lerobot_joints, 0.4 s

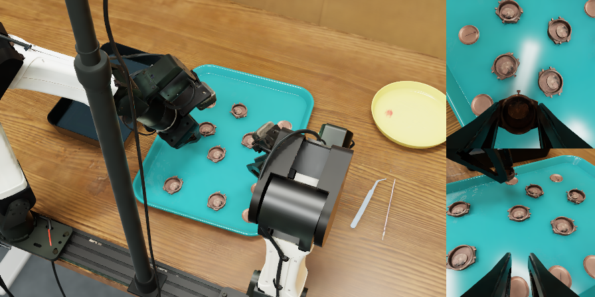R joints -1 88 28 -4 -52 -56, 274 -120 65, 30 78 -55, 93 -36 1, 14. L joints -37 92 47 -13 -5 -7, 303 33 68, 46 -26 -85, -50 -87 0, 37. Camera -343 -303 999, 55 22 -81, 38 -93 0
{"right_j1.pos": -0.7, "right_j2.pos": 87.6, "right_j3.pos": 28.4, "right_j4.pos": -3.6, "right_j5.pos": -51.6, "right_j6.pos": -55.6, "right_grip.pos": 15, "left_j1.pos": -36.9, "left_j2.pos": 91.8, "left_j3.pos": 46.7, "left_j4.pos": -13.4, "left_j5.pos": -4.9, "left_j6.pos": -6.8, "left_grip.pos": 39}

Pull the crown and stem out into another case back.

{"right_j1.pos": 4.8, "right_j2.pos": 96.5, "right_j3.pos": 31.4, "right_j4.pos": 9.2, "right_j5.pos": -56.7, "right_j6.pos": -48.3, "right_grip.pos": 15, "left_j1.pos": -30.2, "left_j2.pos": 93.6, "left_j3.pos": 50.2, "left_j4.pos": -15.5, "left_j5.pos": 12.2, "left_j6.pos": 19.4, "left_grip.pos": 27}
